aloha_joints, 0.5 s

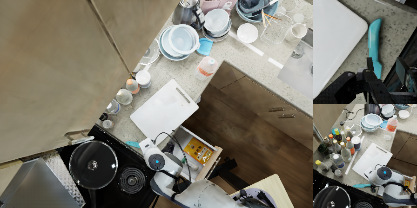R joints 8 36 17 -112 -14 153 -17, 579 280 100, 8 10 -99, -78 63 0, 37. Camera 702 173 1436, 7 -3 -100, -44 -90 0
[0.142, 0.620, 0.295, -1.955, -0.238, 2.677, -0.294, 0.42]

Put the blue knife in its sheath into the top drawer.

[0.126, 0.666, 0.311, -1.907, -0.257, 2.677, -0.299, 0.41]
